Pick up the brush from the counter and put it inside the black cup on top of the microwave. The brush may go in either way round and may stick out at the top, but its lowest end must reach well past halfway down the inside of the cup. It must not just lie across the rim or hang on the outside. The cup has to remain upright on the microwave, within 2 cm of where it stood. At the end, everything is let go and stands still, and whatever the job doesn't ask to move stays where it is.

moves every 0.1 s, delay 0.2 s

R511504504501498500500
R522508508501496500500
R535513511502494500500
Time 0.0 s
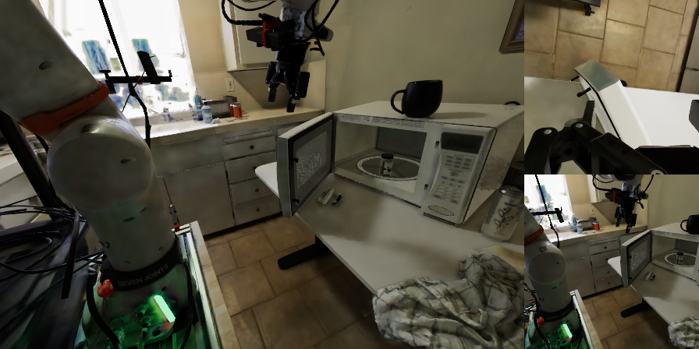C524 R510523405476596516450473582088e433440324

R545517513502492501500
R551519513502492501500
R553522512502491501500
R553523511502491500500
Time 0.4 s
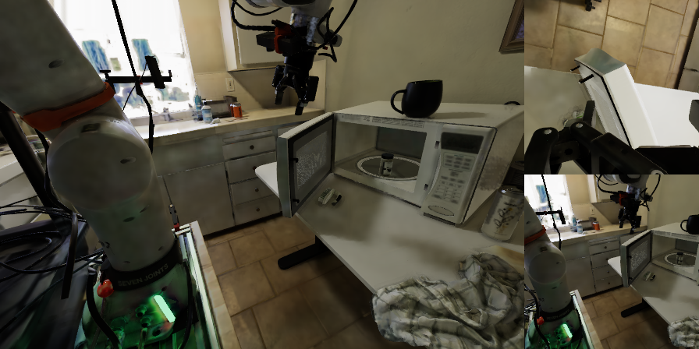C524 R519527408475595517445472578088e440440328

R552523509502491500500
R551524508502491500500
R550526507502491500500
R549527507502491500500
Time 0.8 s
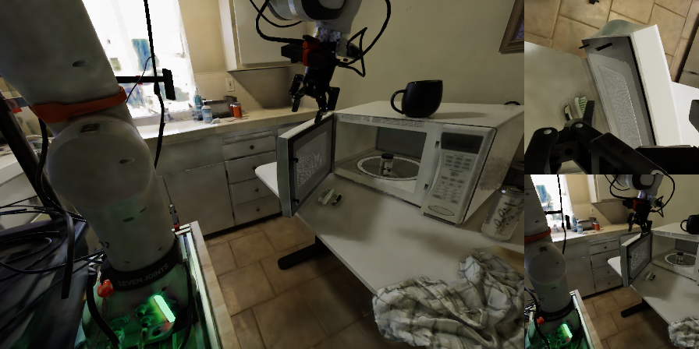C524 R532534411473595517439470573088e452442336

R548530507503491500500
R546531507503491500500
R545533507503491500500
R542534508503491500500
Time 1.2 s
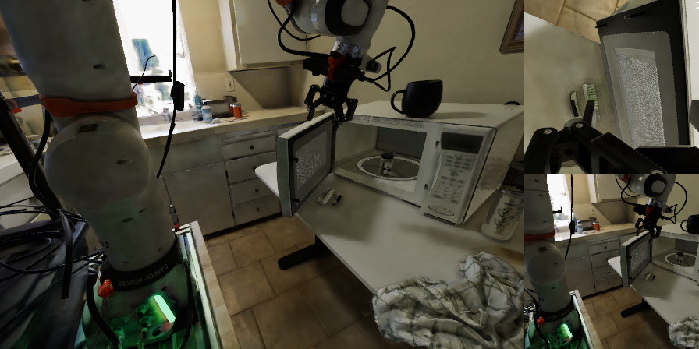C524 R544543412471594516433468567088e464446342

R540536509503491500500
R539537509504491500500
R536539510504491501500
R533541511504492501500
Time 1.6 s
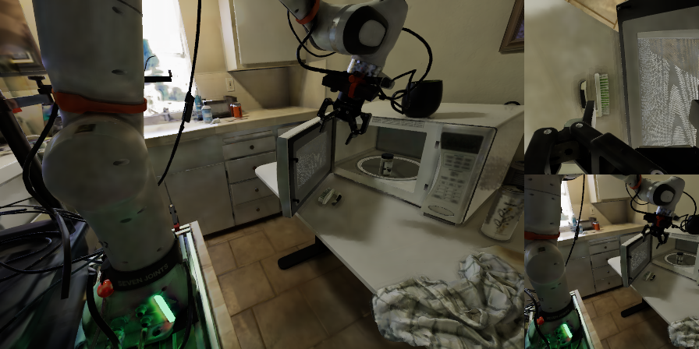C524 R554554413470594515428467561088e474452348

R531542513504492501500
R527544515504492500500
R524544517505492500500
R521544518505492501500
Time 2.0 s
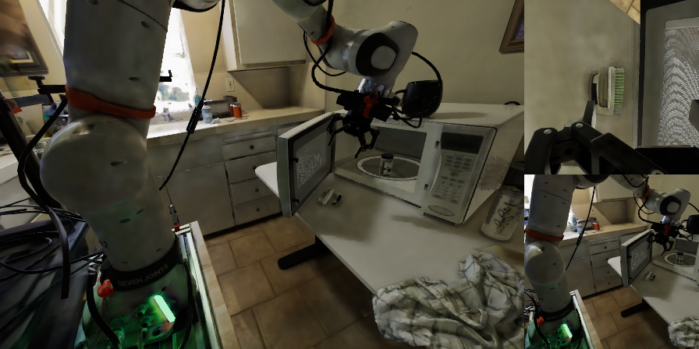C524 R561567415468594514423466554088e484460353

R517545520505494501500
R515545521504496500500
R512543521504498500500
R509531518503499500500
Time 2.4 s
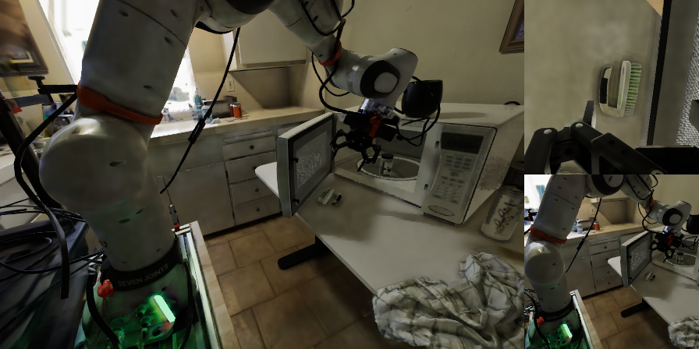C524 R565581418467593513420464548088e491468357

R507525516503499500500
R506520515
R505518515
R504516514
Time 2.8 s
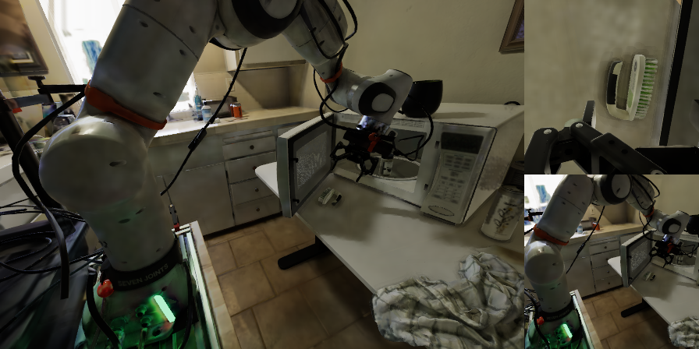C524 R566591422466593514420464547088e495474360

R504512511
R503510510
R503508510
R502508510
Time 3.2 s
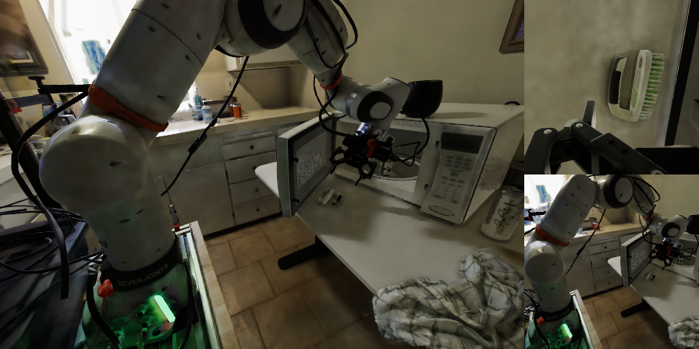C524 R566595424466593514419464547088e497477361

R502508511
R502507510
R502507509
R502507509
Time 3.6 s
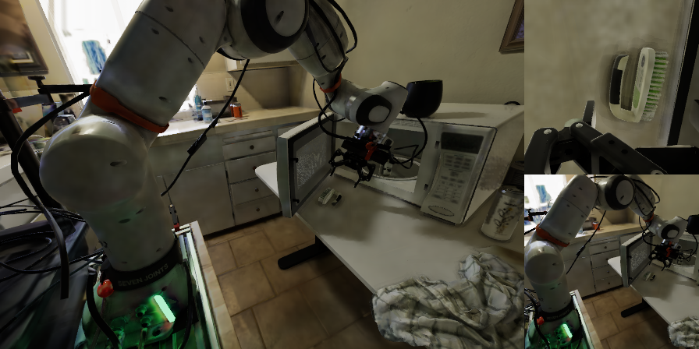C524 R566597425466593514419464546088e497478362

R502505508
R502503507
R503501506
R503500506
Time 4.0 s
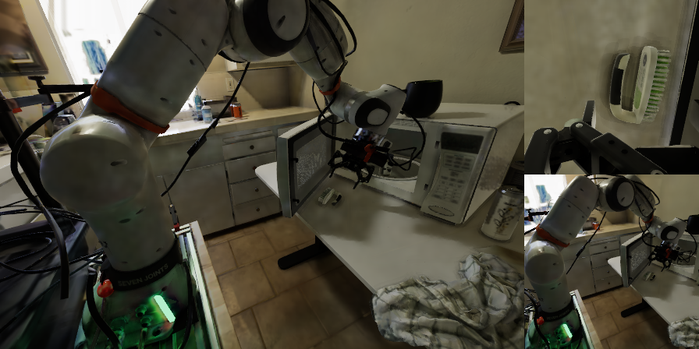C524 R565599426466593514419464546088e498479362

R503500506
R502500506
R502500505
R501501503
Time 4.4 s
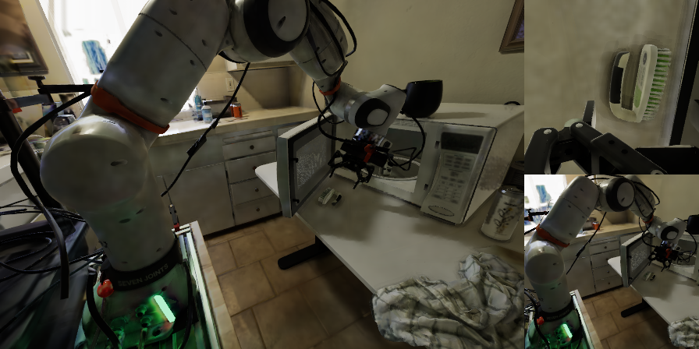C524 R566599427466593515419463547088e498480362

hold
hold
hold
hold
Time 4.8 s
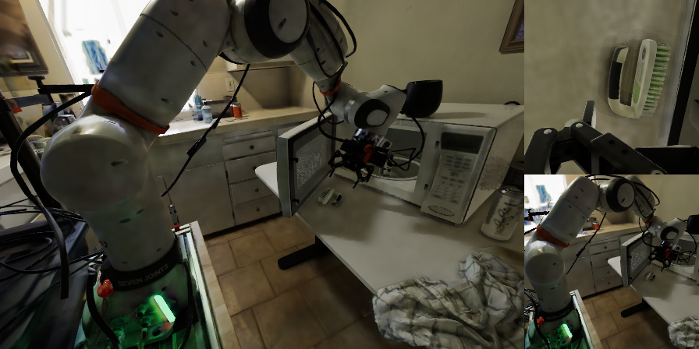C524 R566599428466593516419463546088e498480363

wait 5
R498509508500505500500
R496518516500511500500
R495527519500513500500
R494531517499513501500
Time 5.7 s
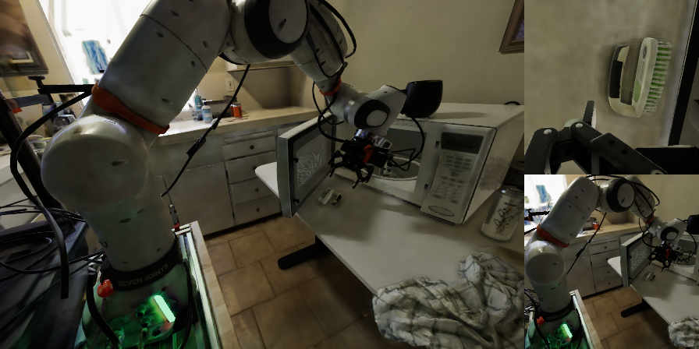C524 R566600429467593518420463548088e498481364

R494526511498510501500
R495521508498507501500
R497516507499505501500
R499512507499504500500
